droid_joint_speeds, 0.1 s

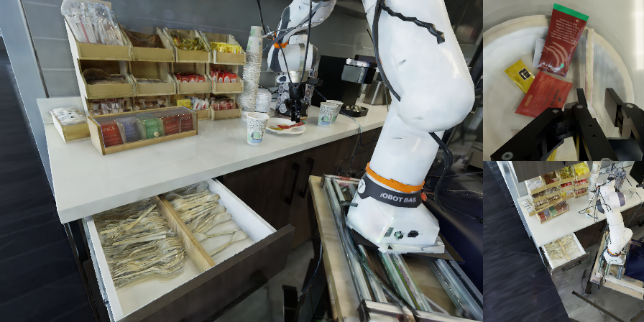R joints -24 33 -49 -114 23 132 -125, 180 -569 62, -16 -2 -99, -64 76 9, 26. Camera 301 515 361, 9 -89 -46, -98 -15 9

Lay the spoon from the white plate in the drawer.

[-0.04, 0.05, 0.07, -0.02, 0.04, 0.07, -0.01, 0.71]
